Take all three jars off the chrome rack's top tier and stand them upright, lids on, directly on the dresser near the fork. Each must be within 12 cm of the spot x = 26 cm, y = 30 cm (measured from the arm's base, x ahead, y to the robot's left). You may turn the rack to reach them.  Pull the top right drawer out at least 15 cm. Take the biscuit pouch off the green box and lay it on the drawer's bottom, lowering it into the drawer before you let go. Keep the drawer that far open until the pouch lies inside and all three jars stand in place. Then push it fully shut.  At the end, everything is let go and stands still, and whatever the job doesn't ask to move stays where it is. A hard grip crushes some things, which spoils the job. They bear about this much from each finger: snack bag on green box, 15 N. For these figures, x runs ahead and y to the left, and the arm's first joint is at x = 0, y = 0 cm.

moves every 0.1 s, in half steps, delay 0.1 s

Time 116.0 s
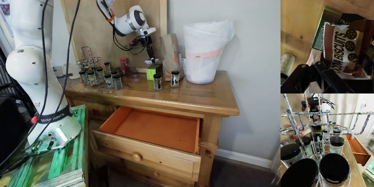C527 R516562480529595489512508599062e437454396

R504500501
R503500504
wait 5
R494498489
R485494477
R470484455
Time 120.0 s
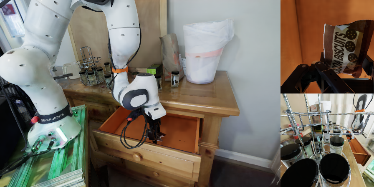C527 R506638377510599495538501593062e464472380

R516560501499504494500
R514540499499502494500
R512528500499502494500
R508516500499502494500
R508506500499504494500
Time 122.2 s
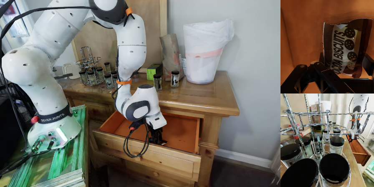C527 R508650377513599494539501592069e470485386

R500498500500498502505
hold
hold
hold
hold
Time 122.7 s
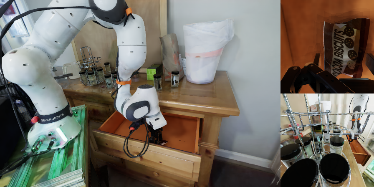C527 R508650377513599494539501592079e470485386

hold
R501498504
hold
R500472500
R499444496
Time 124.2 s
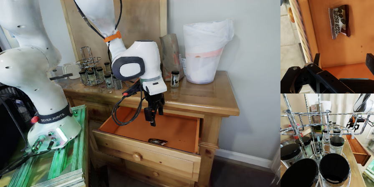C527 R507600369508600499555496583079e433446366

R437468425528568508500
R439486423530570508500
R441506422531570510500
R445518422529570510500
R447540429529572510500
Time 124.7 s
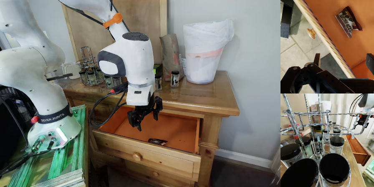C527 R495595354504599515586489551079e422442363

R451558439529572510500
R457584460529574510500
R464606473527574513500
R471620490528572515500
R481628496526572515500
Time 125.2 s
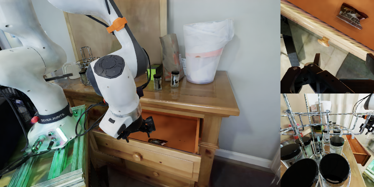C527 R485603346509594533599489505079e428445357

R486632503526572515500
R489636504526570515500
R485636505517550513500
R482636504508530511500
R484620501502516508500
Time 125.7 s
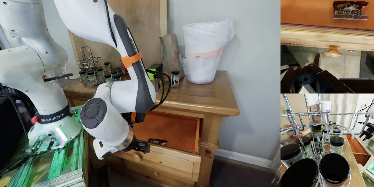C527 R481622349518588543594497466079e445456347

R484604501498510509500
R487576497495506507500
R488554490495506507500
R489538486493506506500
R489528486493506506500
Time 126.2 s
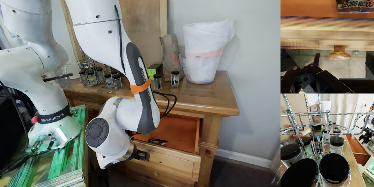C527 R481634351519587545593499464079e455466341

R485524487493506506500
R483524487493506507500
R483524489493504507500
R488518492495502505500
R493512495
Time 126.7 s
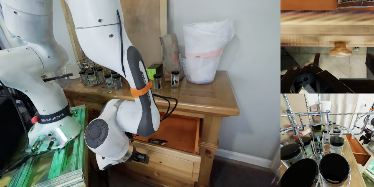C527 R480636350518588543592500462079e456467341

R498506498
hold
R502496500
R502496502
R500496502
R500496502
R500496500
R500496500
R500496500
R500496498
R505496513
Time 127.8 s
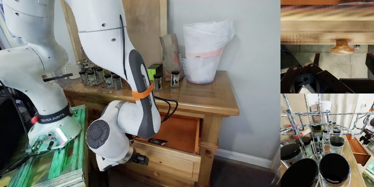C527 R479638349517589542592500462079e457469341

R512496528
R524496556
R532498577
R541498598
R546500611504498499500
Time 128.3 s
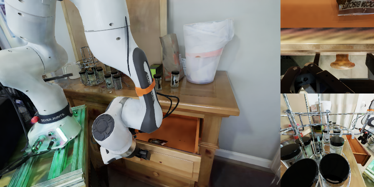C527 R482637356517589541592500461079e458469344

R553500630515500495500
R557502637525500491500
R559506639532500489500
R559508639536500486500
R559510639538500486500
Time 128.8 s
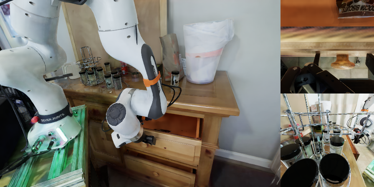C527 R490636377520585548592500461079e462470351

R559510639536500486500
R556510631532498487500
R554510624528498488500
R547510607521498492500
R539510592515500495500
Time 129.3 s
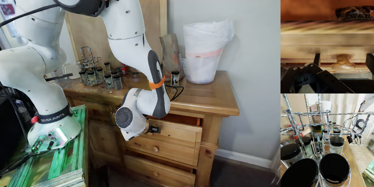C527 R499636397526575562592500461079e466475352

R531510571509500496500
R524510556508500498500
R520510545506500499500
R516510538
R512510530
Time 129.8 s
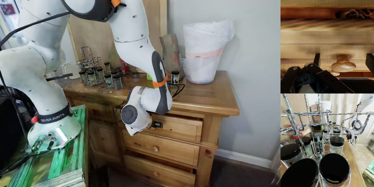C527 R503637407527572564592500462079e468478356

R509508523
R508508519
R508508517
R508508517
R508508517
R505508515
R504506511
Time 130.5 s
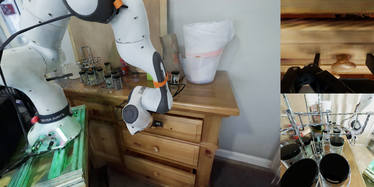C527 R504637409527572564592500461079e469479356

R504504511
R504500511
R504498511
R502496512
R502496512
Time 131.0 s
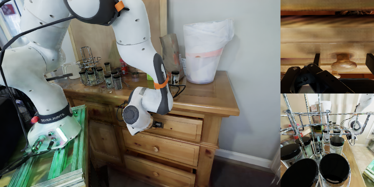C527 R504638409527572564592501461079e469479356

R502496512
R502496512
R502496512
R502496512
R502496512
R496482493
R489468476
R478452453
R470436433
R462424414
R456418407
R456424417
R457432429
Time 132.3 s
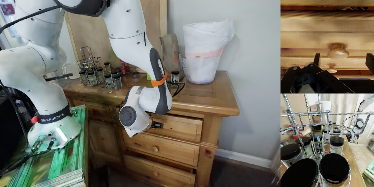C527 R503632400527571565592499462079e465474352

R461448451
R466460466
R470470476
R473476479
R477478478
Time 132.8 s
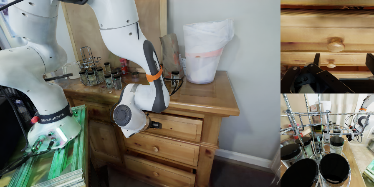C527 R500627396528571565592499462079e460469350

R477478478
R483478479
R489482484
R494488491
R500496498
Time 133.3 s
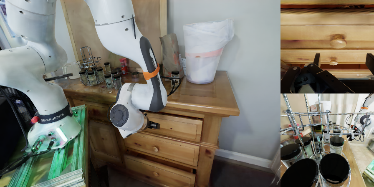C527 R497625393527571565592501461079e458466350

hold
R502506502
R502506502
R502506502
R502506502
R502506502
R502506502
R502506502
R502506502
R502506502
R502506502
R502504502
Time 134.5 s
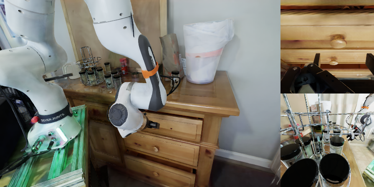C527 R497624393527571565592501461079e457465350

hold
hold
hold
hold
hold
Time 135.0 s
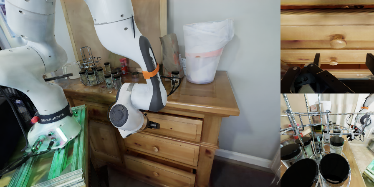C527 R498625393527571565592501461079e458466350

hold
hold
hold
hold
hold
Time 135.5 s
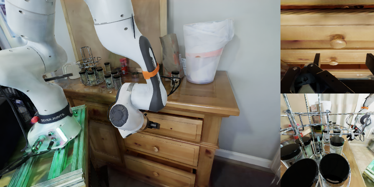C527 R498625393527571565592501461079e458466350

done
